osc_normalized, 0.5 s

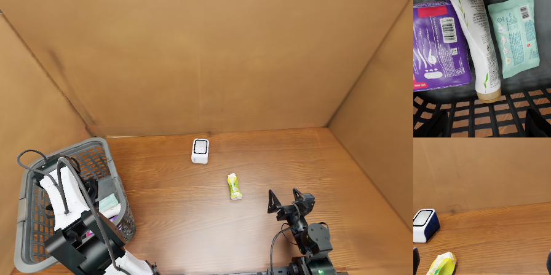R 245 -232 206, 100 9 -2, 9 -98 -18, 100. L 254 479 195, 3 7 -100, 94 34 6, 58. Camera -40 59 851, 67 -2 -74, -5 -100 -2

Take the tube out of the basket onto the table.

[0.000, 0.000, 0.000, 0.000, 0.000, 0.000, -0.99, 0.009, 0.002, -0.337, -0.075, 0.050, 0.119, -0.14]
